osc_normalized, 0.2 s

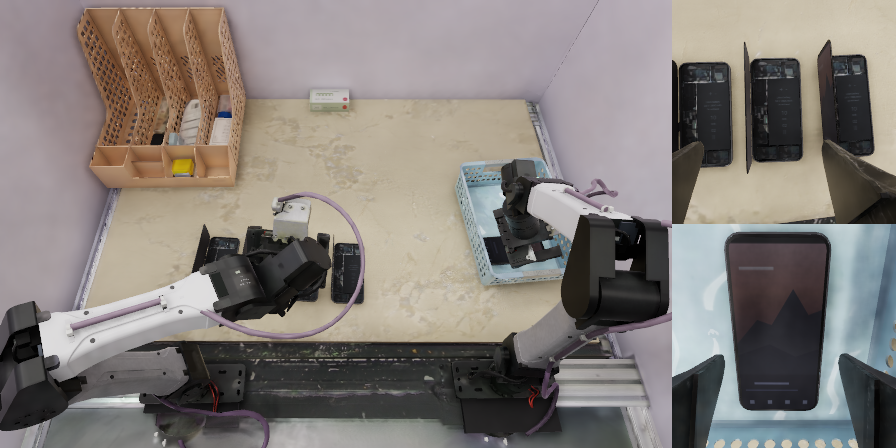R 282 -382 31, 4 -49 -87, -100 -8 0, 88. L 205 106 149, 77 -9 -63, -12 -99 -1, 88. Camera -111 33 859, 48 -1 -88, -2 -100 1

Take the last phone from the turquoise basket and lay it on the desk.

[-0.006, 0.005, -0.026, -0.001, 0.006, -0.002, -1.00, 0.000, 0.000, 0.000, 0.000, 0.000, 0.000, -1.00]
